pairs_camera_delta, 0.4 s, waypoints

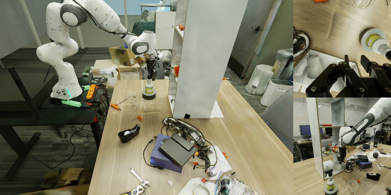R 45 -148 1214, 10 78 62, -36 -55 75, 30. Camera 872, 0 -80 -59

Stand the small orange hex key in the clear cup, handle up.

position x=-35 y=+153 z=-17 rotation rx=-5.8 ry=-9.2 rz=+10.9 grip=+1
